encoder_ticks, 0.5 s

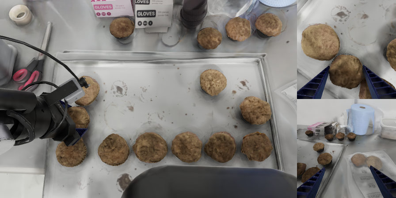R joints 76 -51 -50 -124 11 -42 -8, 237 -421 165, 89 35 -29, 36 -93 -4, 103. L joints -15 92 -14 -139 82 60 85, 296 219 43, 27 -33 -91, -78 -63 0, 77. Camera 136 27 698, 32 1 -95, 3 -100 0
2914,1468,1476,637,2175,1573,1952,103,1872,3100,1891,466,2982,2727,3015,77

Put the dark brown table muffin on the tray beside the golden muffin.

2914,1468,1476,637,2175,1573,1952,103,1873,3122,1915,463,3015,2725,3017,77
